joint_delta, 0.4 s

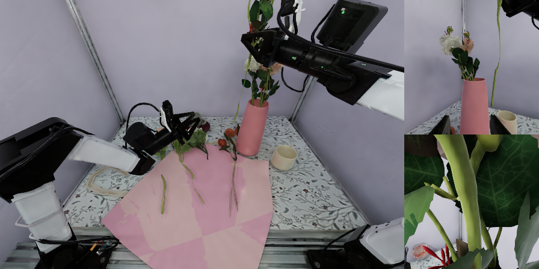R joints 31 87 94 4 -21 3, 361 -103 522, 60 78 19, 79 -61 3, 26. L joints -38 108 50 81 21 -8, 346 48 288, 44 -82 36, -88 -48 -2, 39. Camera -91 8 579, 77 2 -64, 2 -100 -1

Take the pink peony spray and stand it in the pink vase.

R465453543440569477474 L551378442362590510501
